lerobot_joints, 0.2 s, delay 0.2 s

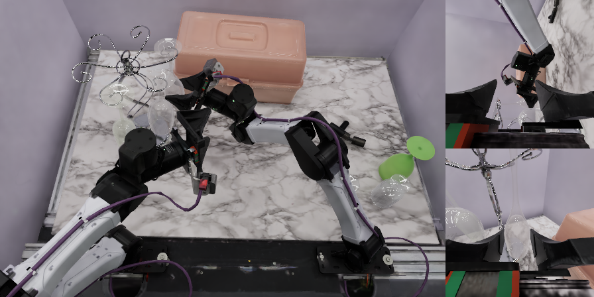R joints 42 139 93 64 -28 11, 430 195 199, 32 91 27, 95 -32 -6, 56. L joints -34 42 33 2 26 83, 243 99 288, 51 -85 -12, -22 1 -98, 91. Camera -170 86 936, 49 -3 -87, 0 -100 3
{"right_j1.pos": 42.0, "right_j2.pos": 138.8, "right_j3.pos": 92.7, "right_j4.pos": 63.9, "right_j5.pos": -27.9, "right_j6.pos": 10.9, "right_grip.pos": 61, "left_j1.pos": -33.8, "left_j2.pos": 42.3, "left_j3.pos": 32.8, "left_j4.pos": 1.9, "left_j5.pos": 25.5, "left_j6.pos": 82.6, "left_grip.pos": 100}

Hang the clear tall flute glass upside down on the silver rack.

{"right_j1.pos": 42.0, "right_j2.pos": 138.7, "right_j3.pos": 92.7, "right_j4.pos": 63.6, "right_j5.pos": -28.0, "right_j6.pos": 10.9, "right_grip.pos": 24, "left_j1.pos": -33.8, "left_j2.pos": 42.3, "left_j3.pos": 32.8, "left_j4.pos": 1.9, "left_j5.pos": 25.5, "left_j6.pos": 82.6, "left_grip.pos": 100}
